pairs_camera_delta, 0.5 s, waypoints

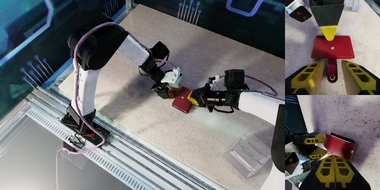R 197 11 762, -70 -2 72, 52 68 52, 0. L 135 -8 789, 68 65 34, -51 75 -42, 43. Camera 705, 0 -49 -87

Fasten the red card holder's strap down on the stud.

R: position x=+13 y=+1 z=+7 rotation rx=+0.7 ry=+2.6 rz=-0.4 | L: position x=-33 y=-32 z=-14 rotation rx=+3.3 ry=-5.3 rz=+2.7 grip=-12
